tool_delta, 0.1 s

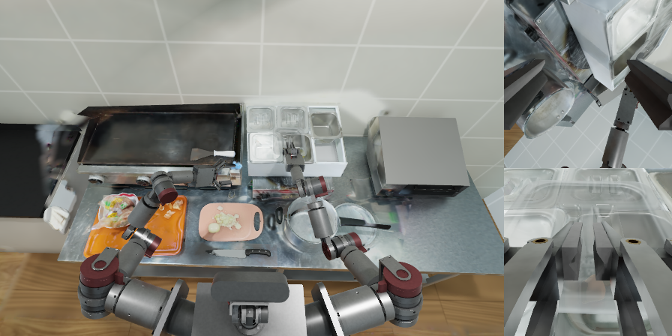R 195 1073 845, -1 36 93, 100 3 0, 10. L -84 1051 660, 72 56 41, 21 -74 64, 69. Camera 1399, 1 83 55, 100 -1 0

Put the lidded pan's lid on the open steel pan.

R499539489501502497490 L500500500500500500501
